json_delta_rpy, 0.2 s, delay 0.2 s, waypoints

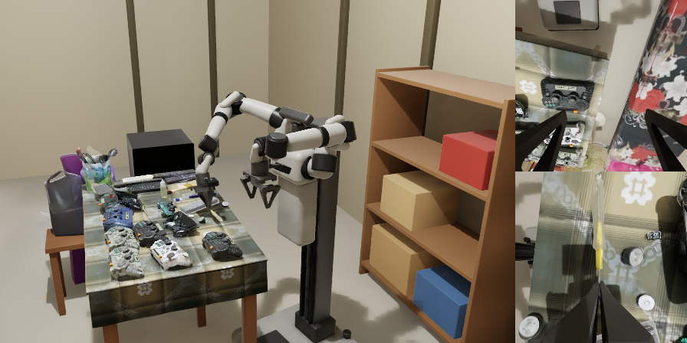R 382 -102 42, 3 43 -90, 99 -10 -1, 2. L 390 271 211, 0 0 -100, -1 100 0, 89. Base. Camera 1159 1435 816, -51 -79 -34, -84 55 0

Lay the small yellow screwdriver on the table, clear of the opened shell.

{"right": {"position": {"x": 2.3, "y": 2.1, "z": -15.5}, "grip": 0.00}, "left": {"position": {"x": 0.2, "y": -0.3, "z": 0.0}, "rotation": {"roll": -0.2, "pitch": -0.2, "yaw": -0.1}}, "base": {"forward": -0.1, "left": 0.0, "turn_left": 0.0}}
